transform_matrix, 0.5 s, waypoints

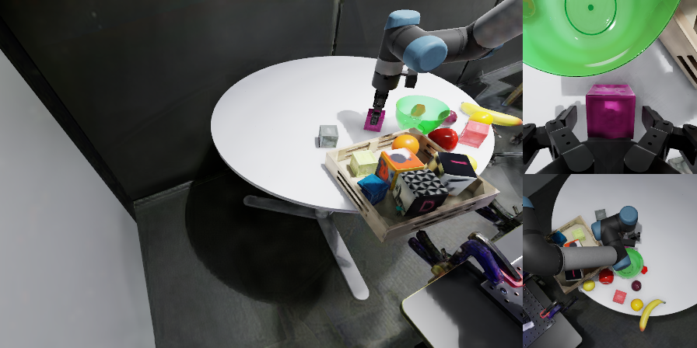R 659 -79 46, 0 0 -100, -67 74 0, 80. Camera 126 542 548, 66 -23 -71, -41 -91 -8
matrix: -0.744 -0.668 0.005 0.659 -0.668 0.744 0.003 -0.079 -0.005 -0.001 -1.000 0.046; gripper: 0.080

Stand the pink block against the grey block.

matrix: -0.742 -0.670 0.003 0.658 -0.670 0.742 0.004 -0.079 -0.004 0.001 -1.000 0.042; gripper: 0.081
